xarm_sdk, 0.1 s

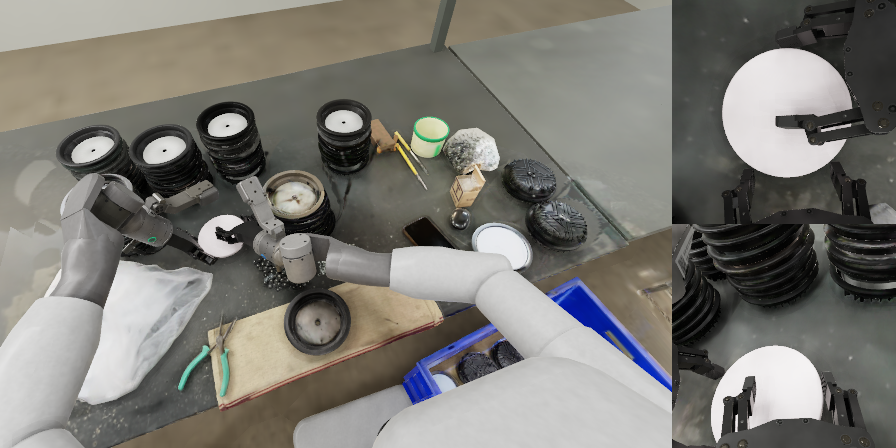R 613 193 51, 76 49 -43, 42 -87 -26, 62. L 574 271 38, 16 -27 -95, -86 -50 0, 72. Camera 129 86 714, 52 -17 -84, -31 -95 0
right.set_servo_cartesian([613.4, 193.1, 51.3, -148.9, -60.2, -1.8])
right.set_gripper_position(722)
left.set_servo_cartesian([574.0, 271.4, 38.0, 179.8, -18.4, -59.7])
left.set_gripper_position(850)

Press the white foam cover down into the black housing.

right.set_servo_cartesian([608.1, 198.4, 52.7, -148.2, -59.7, -1.4])
right.set_gripper_position(706)
left.set_servo_cartesian([574.7, 267.6, 41.0, 179.9, -18.6, -60.1])
